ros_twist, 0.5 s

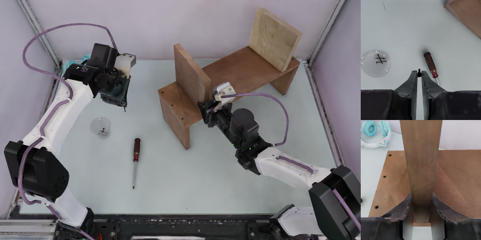R 354 -68 228, 84 54 -2, 54 -84 1, 19. L 371 191 212, 48 -21 -85, -36 -93 3, 6. Camera -174 -18 949, 54 2 -84, 1 -100 -2

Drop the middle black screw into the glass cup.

right_twist: {linear: {x: 0.000, y: 0.000, z: 0.000}, angular: {x: 0.00, y: 0.00, z: 0.00}}
right_gripper: {position: 0.000}
left_twist: {linear: {x: 0.001, y: 0.090, z: -0.062}, angular: {x: 0.05, y: 0.12, z: 0.14}}
left_gripper: {position: 0.000}
